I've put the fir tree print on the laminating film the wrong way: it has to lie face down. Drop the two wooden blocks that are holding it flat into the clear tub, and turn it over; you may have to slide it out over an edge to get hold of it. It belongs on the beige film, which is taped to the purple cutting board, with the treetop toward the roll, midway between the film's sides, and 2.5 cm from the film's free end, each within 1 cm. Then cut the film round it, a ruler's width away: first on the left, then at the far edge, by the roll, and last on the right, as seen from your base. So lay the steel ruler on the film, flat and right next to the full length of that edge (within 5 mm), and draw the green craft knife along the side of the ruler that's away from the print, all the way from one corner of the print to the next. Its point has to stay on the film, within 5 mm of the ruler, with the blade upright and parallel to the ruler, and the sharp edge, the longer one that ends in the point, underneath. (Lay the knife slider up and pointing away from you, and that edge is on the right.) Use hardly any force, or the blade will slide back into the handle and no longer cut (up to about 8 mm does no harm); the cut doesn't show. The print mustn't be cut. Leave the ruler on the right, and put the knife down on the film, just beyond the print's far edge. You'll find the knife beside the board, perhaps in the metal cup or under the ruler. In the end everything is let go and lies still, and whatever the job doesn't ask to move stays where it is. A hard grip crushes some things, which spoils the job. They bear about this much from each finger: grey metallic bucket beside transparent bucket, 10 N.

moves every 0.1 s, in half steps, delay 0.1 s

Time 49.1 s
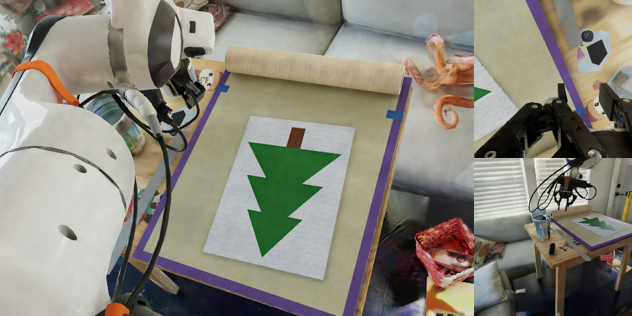C556 R442651387488598519433478571040e453577255

R508524430484554528500
R508522430484554528500
R508522430482554530500
R508522430482554530500
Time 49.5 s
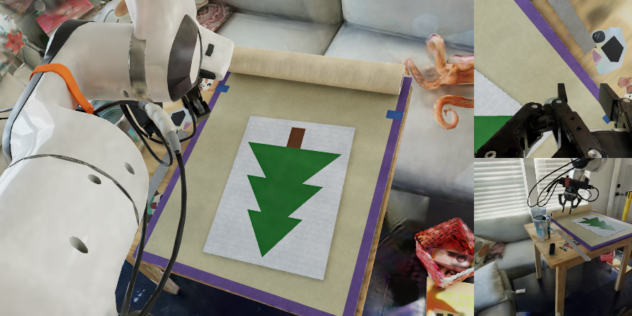C556 R446656381481597514459479589040e454576252

R508522430482554530500
R507522431484556528500
R507522431484556528500
R507522431484556528500
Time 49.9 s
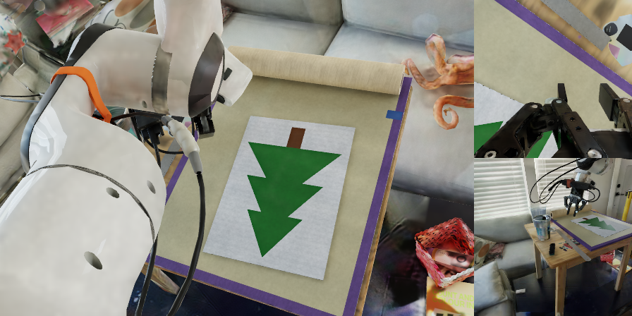C556 R449659375475596512485484598040e456574249

R507522434484556528495
R508522436485556527495
R507522437486556528500
R507522440488556526500
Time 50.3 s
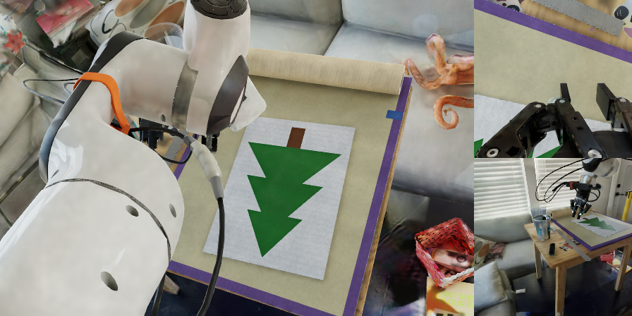C556 R452663369468594510508492599034e458573246

R503524447490548523500
R501528456494542519500
R495520466498530514500
R491522477499522510500
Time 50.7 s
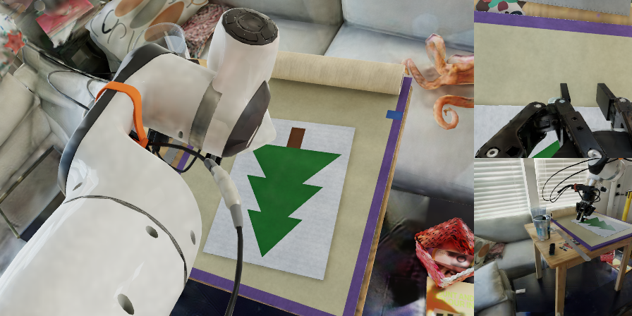C556 R454667363462592511529500596034e459572242

R489520482502516507500
R489520485502512507500
R489520488503510505500
R489520488505510507500
